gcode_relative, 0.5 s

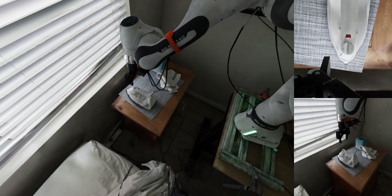R 668 115 235, 2 -1 -100, 1 100 -1, 81. Camera 367 494 818, 26 -45 -86, -86 -51 0

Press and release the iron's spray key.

G91 G1 X-0.6 Y0.2 Z0.5 A0.2 B0.1 C-0.2 S86.6
